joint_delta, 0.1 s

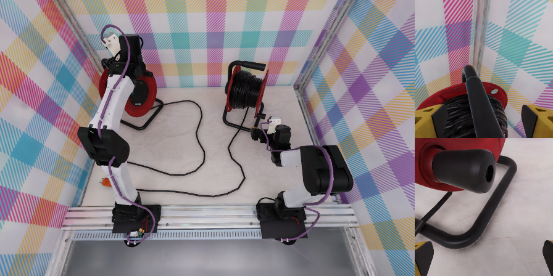R joints 1 90 22 40 -6 3, 384 -283 74, 88 10 -45, 8 -99 -7, 94. L joints -8 113 120 -33 -49 -27, 540 362 375, 69 67 -29, 72 -69 13, 63. Camera -124 -1 858, 50 0 -86, -1 -100 -1

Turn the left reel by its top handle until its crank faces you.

L516525513503523499501
